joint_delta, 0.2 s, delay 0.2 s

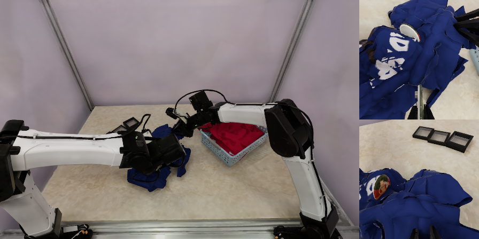R joints 38 128 100 -18 -34 -26, 388 34 118, 10 80 -59, 98 -17 -7, 11. L joints -69 99 75 -46 -37 -88, 226 79 147, 67 -4 -74, 29 -91 31, 5. Camera -166 -3 662, 76 1 -65, 0 -100 -2

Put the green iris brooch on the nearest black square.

R501502502498493500489 L495486490508488504495
